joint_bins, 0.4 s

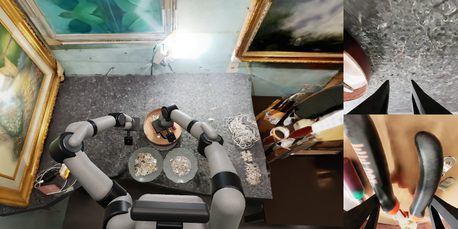R joints -56 -6 -69 -46 -97 -54 -21, 491 76 25, 19 11 -98, -54 84 -1, 56. L joints 48 153 50 -114 -27 -20 -24, 476 232 62, 34 1 -94, -2 100 0, 25. Camera -48 -11 1160, 48 3 -88, 5 -100 0

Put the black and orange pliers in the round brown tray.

132 124 129 135 120 131 132 106 127 130 127 129 130 128 129 74
